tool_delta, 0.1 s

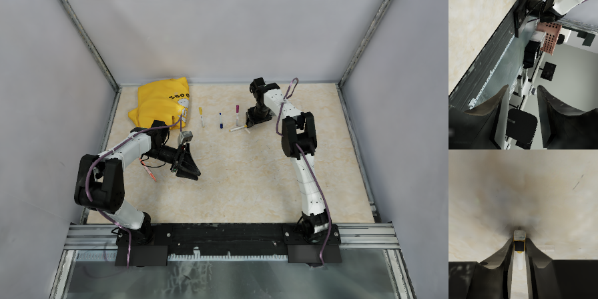R 87 946 656, -8 99 13, 31 15 -94, 13. L -124 796 346, 91 36 -20, 37 -93 3, 32. Camera 961, -3 87 48, 100 3 0

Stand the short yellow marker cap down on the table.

R506502498498502500487 L500500500500500500501
